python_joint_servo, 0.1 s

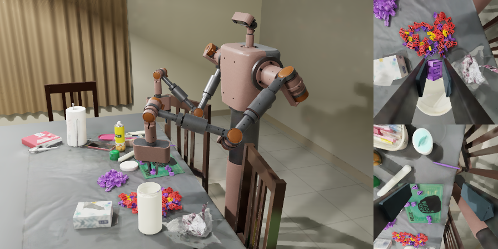R joints 123 -101 -63 -109 -33 133 48, 367 -404 180, -2 1 -100, -100 -2 2, 78. L joints -143 -76 126 -66 -57 103 87, 596 313 231, -11 -31 -94, -89 46 -5, 21. Camera 940 1679 950, -32 -88 -34, -94 34 0
right.servo_j([2.155, -1.767, -1.094, -1.905, -0.568, 2.314, 0.836])
right.gripper.move(0.078)
left.servo_j([-2.492, -1.322, 2.193, -1.157, -0.997, 1.801, 1.520])
left.gripper.move(0.021)

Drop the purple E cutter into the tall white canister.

right.servo_j([2.152, -1.764, -1.091, -1.906, -0.566, 2.312, 0.833])
left.servo_j([-2.539, -1.308, 2.129, -0.983, -0.967, 1.776, 1.640])
left.gripper.move(0.000)
